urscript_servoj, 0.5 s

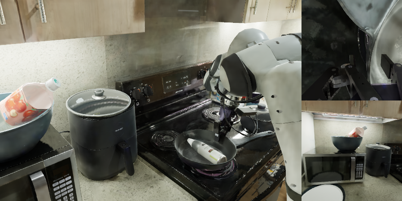R joints -24 32 -40 -103 33 113 -61, 343 -487 51, 7 26 -96, 28 92 26, 46. Camera 138 440 619, 50 -78 -39, -84 -54 0
servoj([-0.4243, 0.5622, -0.6915, -1.7981, 0.5752, 1.9662, -1.0606])
rq_move(122)

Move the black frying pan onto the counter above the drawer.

servoj([-0.4269, 0.5624, -0.6882, -1.8043, 0.5828, 1.9760, -1.0686])
rq_move(255)
